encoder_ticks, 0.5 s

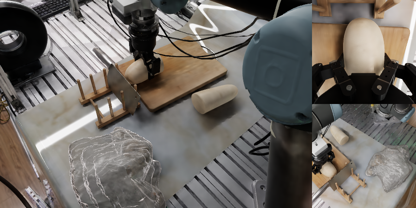R joints -10 -67 84 -105 -90 -94, 639 -11 49, -1 1 -100, 100 -8 -1, 75. Camera 138 395 709, 44 -41 -80, -65 -76 3
1932,1285,3004,854,1025,980,75

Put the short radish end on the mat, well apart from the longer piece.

1910,1217,3003,920,1026,1000,36
